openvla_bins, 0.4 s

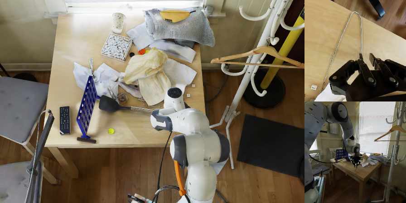R 95 127 1951, -2 49 87, -90 37 -23, 26. Camera 1835, 0 -45 -89

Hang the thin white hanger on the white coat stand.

127 127 128 128 128 127 77
